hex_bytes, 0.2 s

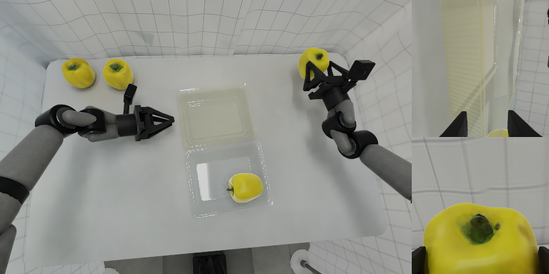R 357 505 334, -17 14 97, 98 15 15, 68. L -68 557 175, 92 34 21, 32 -94 10, 25. Camera 621, 6 97 23, 100 -6 0

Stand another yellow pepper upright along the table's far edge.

7C586C8587E58208134A4800800800800800800B9B
